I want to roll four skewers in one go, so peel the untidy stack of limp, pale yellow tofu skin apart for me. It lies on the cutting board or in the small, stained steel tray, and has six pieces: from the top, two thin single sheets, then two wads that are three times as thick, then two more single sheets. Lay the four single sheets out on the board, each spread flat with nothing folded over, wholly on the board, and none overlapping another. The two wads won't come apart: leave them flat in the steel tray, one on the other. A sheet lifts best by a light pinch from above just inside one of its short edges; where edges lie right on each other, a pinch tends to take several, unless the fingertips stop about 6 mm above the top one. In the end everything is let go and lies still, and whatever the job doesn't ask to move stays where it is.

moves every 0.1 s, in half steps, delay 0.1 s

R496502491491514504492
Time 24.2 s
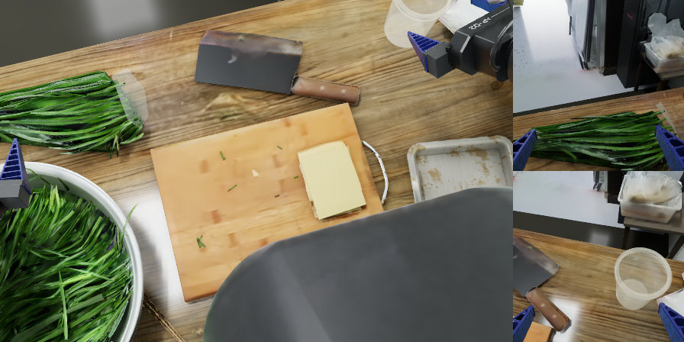C575 R566664349459559569586500551104e623635246 L412667304498529596600496503104e420632173

R492504483484528506492
R479502472483528508488
R475506460481528508492
R472512451481530508488
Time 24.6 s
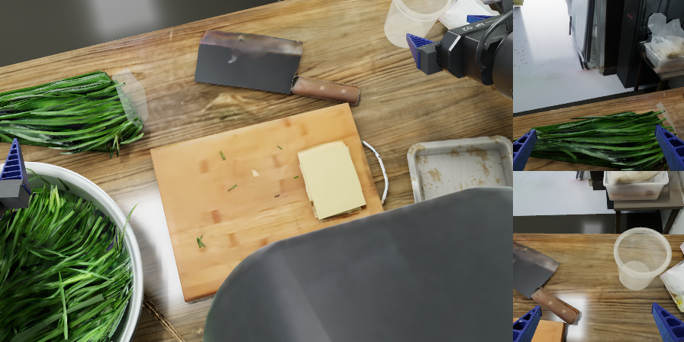C575 R565666343472567568595510529089e619639248 L412667304498529596600496503104e420632173

R465516443483528508492
R464522441481528508488
R466524441481528508492
R465524443481528508488
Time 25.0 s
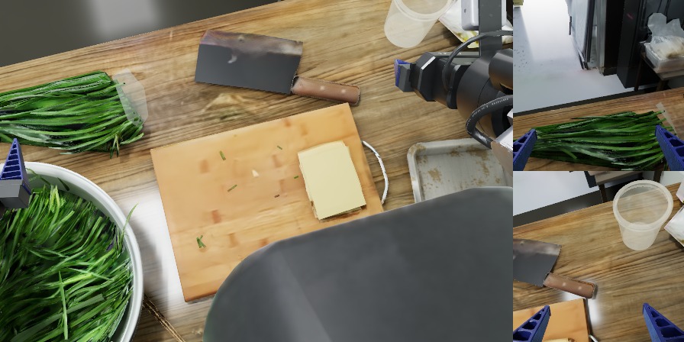C575 R559670332484575564598518504074e611645250 L412667304498529596600496503104e420632173

R467528444481530508492
R468528448481528508488e469514515
R469532446481528508492e475508516
R474532450482530506488
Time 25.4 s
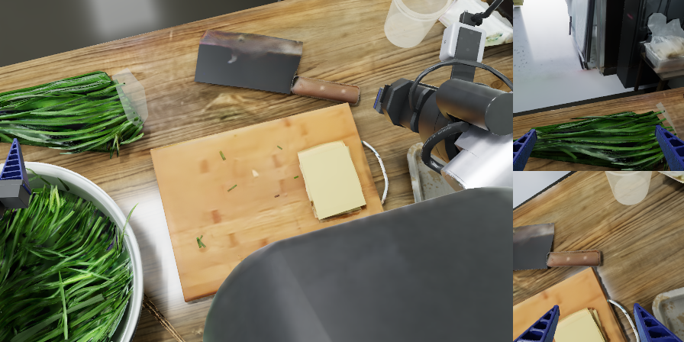C575 R554677321494583556595522478059e605648254 L412667304498529596600496503104e420632173

R470534449481528508491
R477536453482528506488
R481540454480528505492e525450569
R481540456480528505488
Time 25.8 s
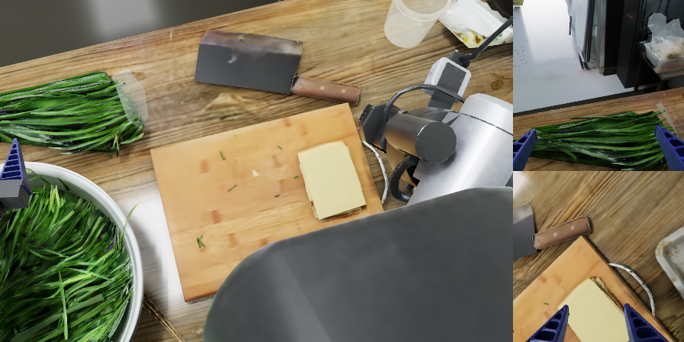C575 R548684310500590544585523453044e606643263 L412667304498529596600496503104e420632173

R480540459482528506492
R480542458482528506488e487496519
R482542460480530505492e486500513
R484542465480530505490
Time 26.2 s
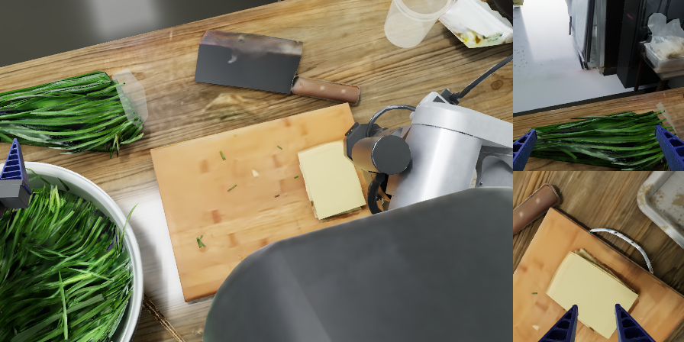C575 R544693301504595531571519432029e604641267 L412667304498529596600496503104e420632173

R484544465481530508493
R494528478489518503500
R496524484489516503500e506486516
R492528483488520505500e509482521
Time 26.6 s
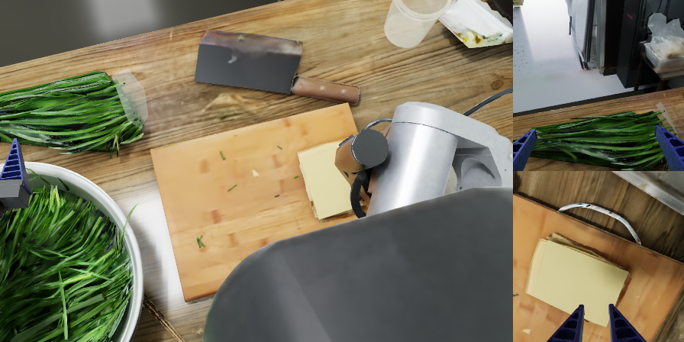C575 R542699296503598519557514419022e602644266 L412667304498529596600496503104e420632173

R495528486489518501500
R497518489493510502500
R498514491493512502500e509486515
R498514491491516504500e511480521
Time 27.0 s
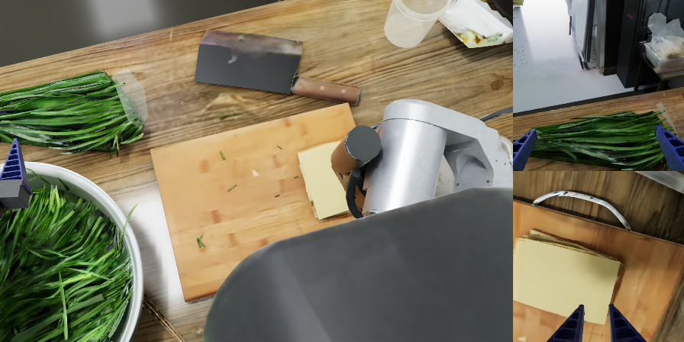C575 R541704293503599513547510413022e603642268 L412667304498529596600496503104e420632173

R499514498491512502500
R499514496491510502500
R497510497495510503500
R499510496491516504500e509484515
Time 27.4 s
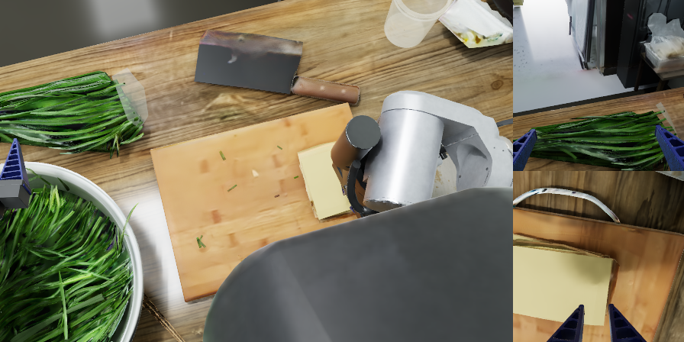C575 R541706293502600507540506409022e604640271 L412667304498529596600496503104e420632173

R497512495486522505500e510480517
R502510501489520503500
R501506498493510502500
hold
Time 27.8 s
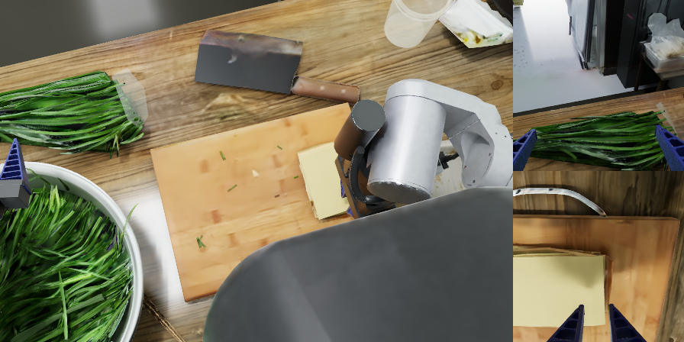C575 R540708292500600499529500404022e605638272 L412667304498529596600496503104e420632173

hold
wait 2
R498504499
R496510499500498500500
R496510499
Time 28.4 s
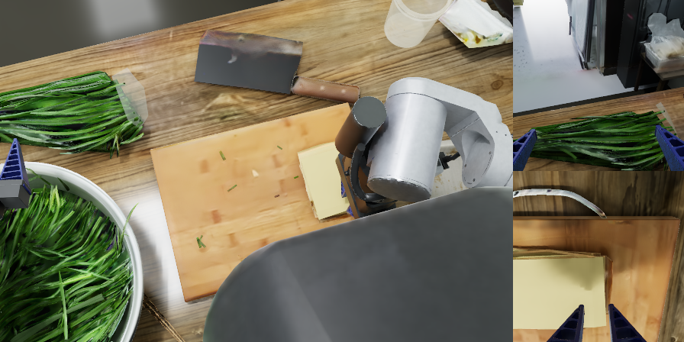C575 R540709292500600499529500404022e605638272 L412667304498529596600496503104e420632173

R496510499500496500500e500488515
R494512498e500486516
R498510499501496498500
R498510499
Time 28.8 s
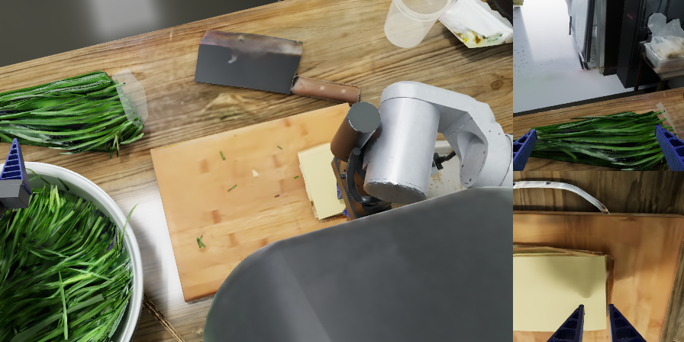C575 R539711292500600499531499405022e604637274 L412667304498529596600496503104e420632173

R499510502
R500510500
R501512498
R501512498
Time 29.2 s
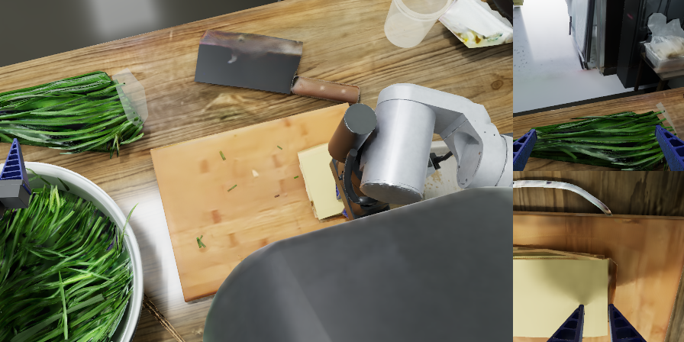C575 R539713292500600500531500405022e604637274 L412667304498529596600496503104e420632173

R501512498e503494505
R501512498e500494506
R500500500
R500500500
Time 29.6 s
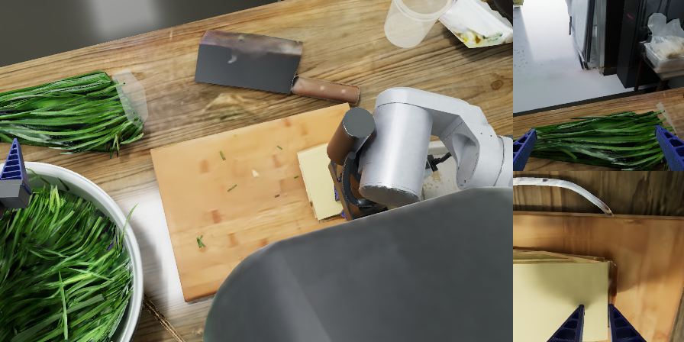C575 R539714292500600499531500405022e604637274 L412667304498529596600496503104e420632173

hold
hold
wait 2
R500494500
R500486500
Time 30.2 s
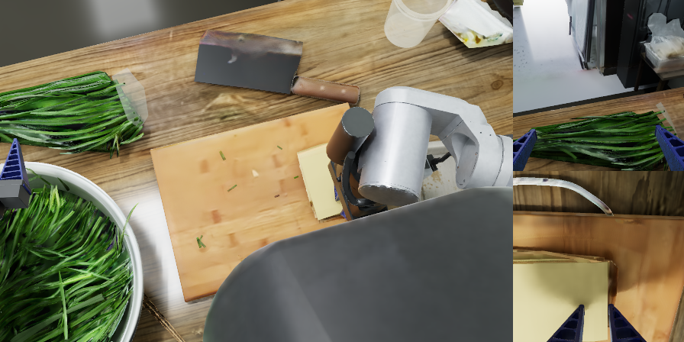C575 R539714292500600499531499405022e604637275 L412667304498529596600496503104e420632173

R500488500
R499494502
hold
hold
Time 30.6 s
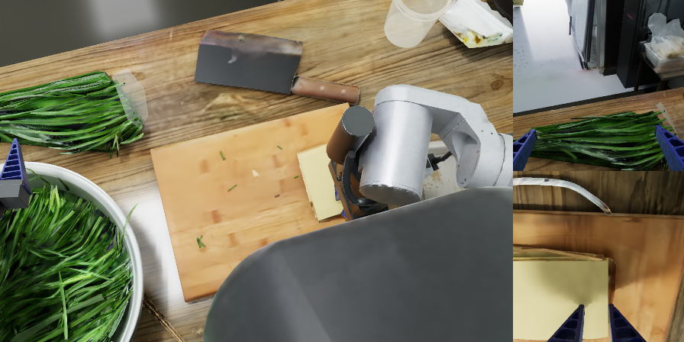C575 R539713292500600499532499405022e604636275 L412667304498529596600496503104e420632173

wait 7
R503498497
R504496493
R503498495500502500495
R501500498500502500495
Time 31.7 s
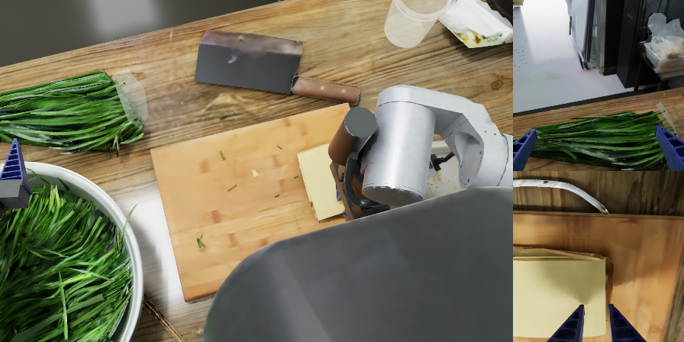C575 R539712291500600499531500405020e605636275 L412667304498529596600496503104e420632173

R500502500500500500494
R501502498500500500494
R501502498500500500494
R501502498500500500495
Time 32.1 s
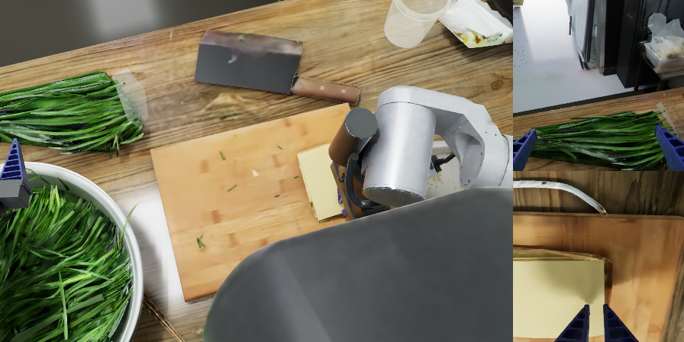C575 R539712291500600500531500405011e605636275 L412667304498529596600496503104e420632173

R500500500500500500495
R500500500500500500495
hold
hold
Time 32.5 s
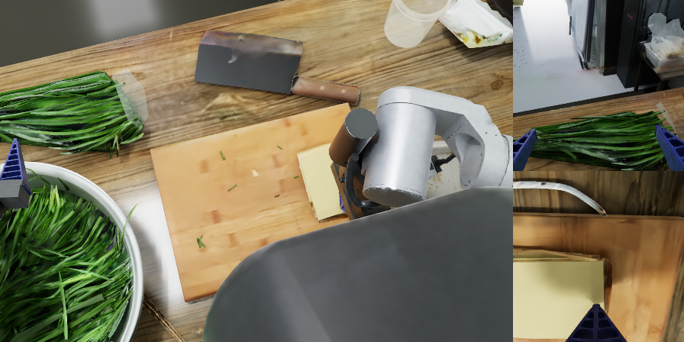C575 R539712291500600500531500405000e605636274 L412667304498529596600496503104e420632173

hold
hold
hold
hold
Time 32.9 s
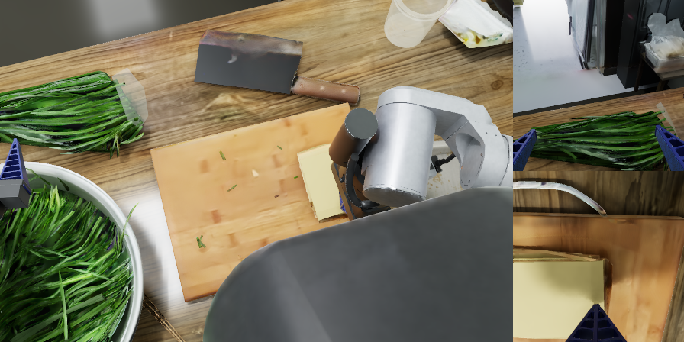C575 R539712291500600500531500405000e605636274 L412667304498529596600496503104e420632173

hold
hold
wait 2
R500500500500500500522
R500500500500500500522
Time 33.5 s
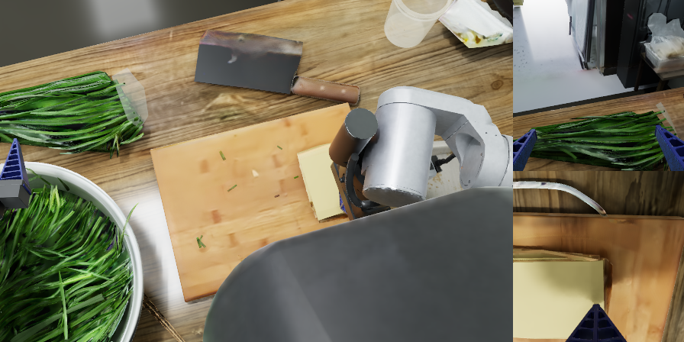C575 R539712291500600500531500405009e605636274 L412667304498529596600496503104e420632173

R500500500500500500513
hold
hold
hold
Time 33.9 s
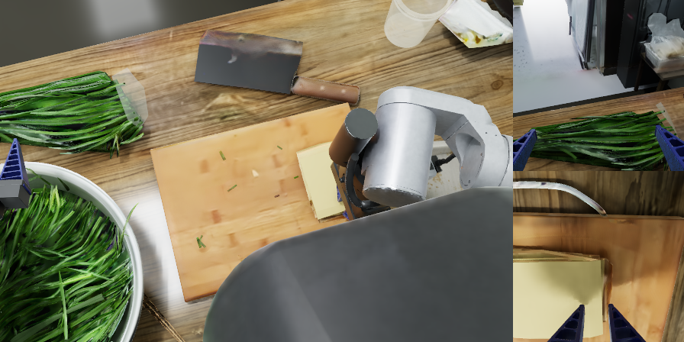C575 R539712291500600500531500405022e605636274 L412667304498529596600496503104e420632173

hold
hold
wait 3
R498502499
R496502501
